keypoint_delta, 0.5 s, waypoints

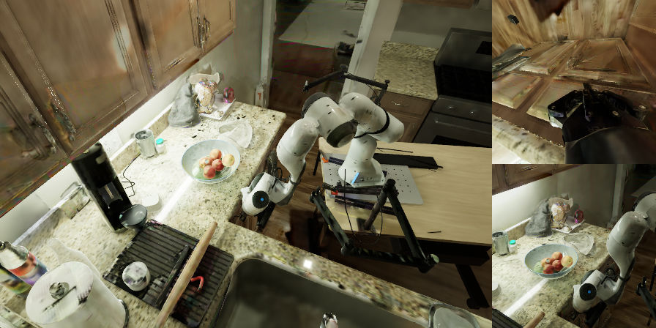R -6 1167 827, -18 87 45, -48 32 -81, 3. Camera 1027, 0 70 71, 100 0 0

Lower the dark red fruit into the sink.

R534415484537529483443511379
